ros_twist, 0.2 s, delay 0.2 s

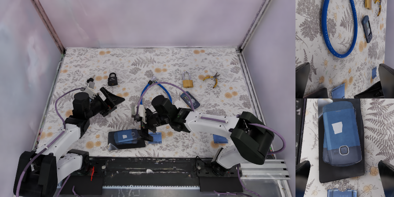R 151 56 117, -5 86 -51, 100 5 -2, 85. L 276 159 135, 72 -58 -38, 2 -54 84, 84. Camera -176 -5 950, 50 2 -86, 1 -100 -2

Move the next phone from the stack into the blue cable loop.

right_twist: {linear: {x: 0.004, y: -0.001, z: 0.001}, angular: {x: 0.01, y: -0.01, z: -0.01}}
right_gripper: {position: 0.084}
left_twist: {linear: {x: 0.064, y: 0.090, z: 0.026}, angular: {x: -0.81, y: -0.05, z: 0.46}}
left_gripper: {position: 0.085}
